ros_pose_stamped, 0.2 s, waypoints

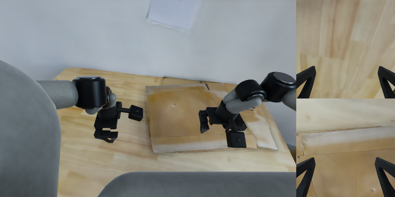R 345 -185 152, -3 2 -100, 2 100 2, 89. L 345 182 158, -2 0 -100, -100 -1 2, 89. Base. Camera 66 62 611, 69 -1 -72, 0 -100 1
right_pose: {position: {x: 0.3450, y: -0.1850, z: 0.1519}, orientation: {x: -0.010, y: -1.000, z: -0.010, w: 0.015}}
right_gripper: {position: 0.0893}
left_pose: {position: {x: 0.3453, y: 0.1822, z: 0.1576}, orientation: {x: 0.712, y: -0.702, z: -0.009, w: 0.007}}
left_gripper: {position: 0.0893}
base: {forward: 0.0000, left: 0.0000, turn_left: 0.000}

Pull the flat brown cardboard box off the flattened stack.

base: {forward: 0.0090, left: -0.0046, turn_left: 0.009}
